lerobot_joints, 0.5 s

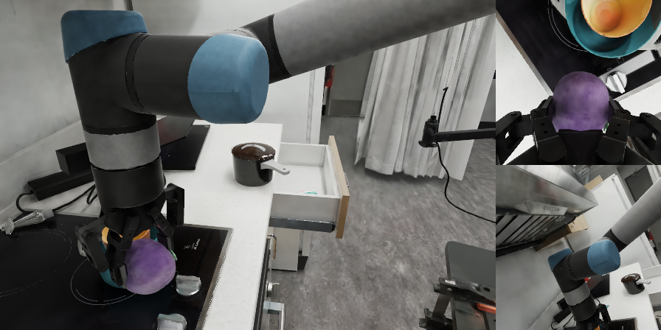R joints -173 -63 84 -110 -88 20, 638 217 307, -1 3 -100, -24 -97 -3, 58. Camera 375 444 614, 39 -81 -45, -90 -43 0
{"j1.pos": -173.3, "j2.pos": -63.0, "j3.pos": 83.6, "j4.pos": -110.4, "j5.pos": -88.2, "j6.pos": 20.4, "grip.pos": 68}

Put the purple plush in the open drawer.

{"j1.pos": -178.6, "j2.pos": -71.9, "j3.pos": 85.9, "j4.pos": -102.6, "j5.pos": -85.4, "j6.pos": 14.2, "grip.pos": 21}
